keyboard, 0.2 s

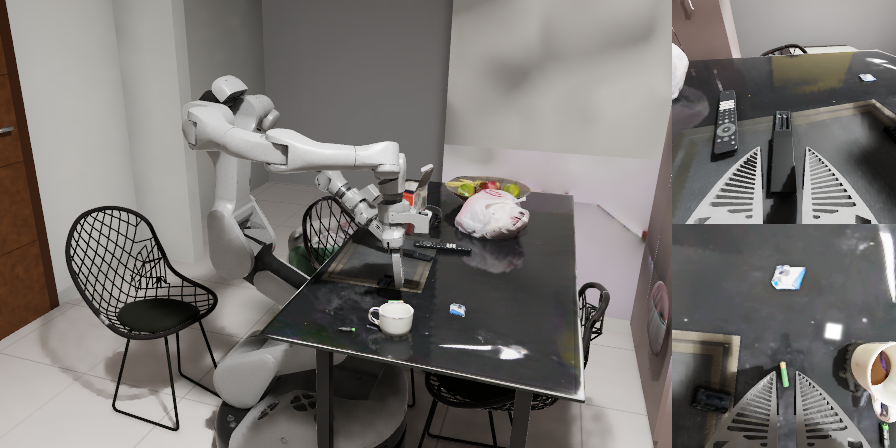R 181 737 1548, 10 99 -2, -19 0 -98, 22. L 208 766 1924, 71 57 -41, -51 0 -86, 55. Camera 813, 0 34 94, 100 0 0

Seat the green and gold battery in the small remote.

R> f15 s2 q4 x1 L> x1
